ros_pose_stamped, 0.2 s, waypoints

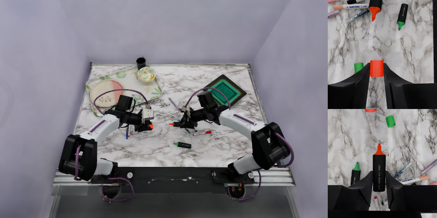R 247 -49 104, 2 83 -56, 100 -6 -4, 26. L 234 115 102, 6 -85 -53, -100 -9 3, 26. Camera -160 54 966, 50 -1 -87, 0 -100 1
right_pose: {position: {x: 0.2466, y: -0.0491, z: 0.1040}, orientation: {x: -0.648, y: -0.600, z: -0.327, w: 0.336}}
right_gripper: {position: 0.0258}
left_pose: {position: {x: 0.2344, y: 0.1146, z: 0.1025}, orientation: {x: 0.651, y: -0.585, z: 0.350, w: 0.335}}
left_gripper: {position: 0.0255}

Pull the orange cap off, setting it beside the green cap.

right_gripper: {position: 0.0000}
left_pose: {position: {x: 0.2229, y: 0.1343, z: 0.0832}, orientation: {x: 0.632, y: -0.595, z: 0.356, w: 0.346}}
left_gripper: {position: 0.0000}
